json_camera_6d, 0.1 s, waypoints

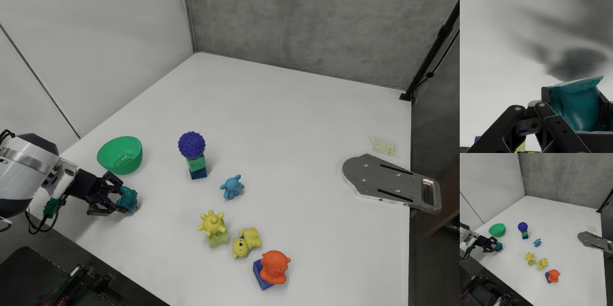R -320 155 733, 68 50 54, 1 -74 68, 47. Camera 661, -5 -68 -73
{"arm": {"position": [-0.320, 0.155, 0.733], "rotation": [-0.736, 0.454, 0.502, 0.006, -0.737, 0.676], "gripper": 0.047}}

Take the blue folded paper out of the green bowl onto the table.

{"arm": {"position": [-0.318, 0.160, 0.743], "rotation": [-0.734, 0.458, 0.502, -0.001, -0.739, 0.673], "gripper": 0.008}}
